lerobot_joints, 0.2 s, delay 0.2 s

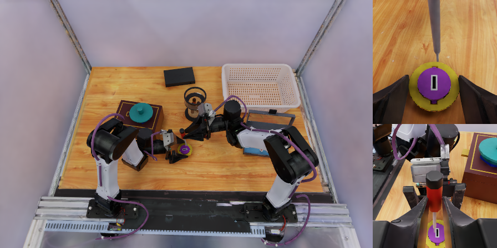R joints 30 100 45 49 -70 -4, 256 25 174, -17 98 -3, 98 17 -3, 18. L joints -27 115 23 76 52 14, 256 32 34, 18 -97 -17, -98 -18 -2, 65. Camera -167 0 976, 50 3 -86, 2 -100 -2
{"right_j1.pos": 30.0, "right_j2.pos": 99.8, "right_j3.pos": 45.5, "right_j4.pos": 48.8, "right_j5.pos": -70.1, "right_j6.pos": -3.8, "right_grip.pos": 21, "left_j1.pos": -26.7, "left_j2.pos": 114.9, "left_j3.pos": 22.8, "left_j4.pos": 76.2, "left_j5.pos": 51.7, "left_j6.pos": 14.2, "left_grip.pos": 77}

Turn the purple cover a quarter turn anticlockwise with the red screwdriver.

{"right_j1.pos": 29.7, "right_j2.pos": 85.6, "right_j3.pos": 49.3, "right_j4.pos": 7.7, "right_j5.pos": -55.9, "right_j6.pos": -11.5, "right_grip.pos": 0, "left_j1.pos": -26.5, "left_j2.pos": 114.5, "left_j3.pos": 22.7, "left_j4.pos": 75.5, "left_j5.pos": 52.0, "left_j6.pos": 14.1, "left_grip.pos": 100}
